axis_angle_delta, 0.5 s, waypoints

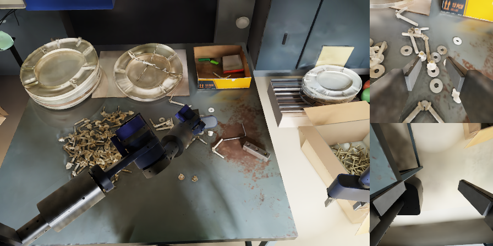R 420 -464 117, 1 1 -100, 1 -100 -1, 90. L 789 83 53, 70 7 -71, 23 -96 14, 40. Camera -71 23 1086, 63 9 -77, 13 -99 0

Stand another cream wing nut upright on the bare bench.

right position: 0.0 0.0 0.0; rotation: -0.18 -0.29 -0.94 0.1
left position: 0.6 -0.1 -0.4; rotation: 0.38 -0.29 -0.88 14.1; gripper: 2.8
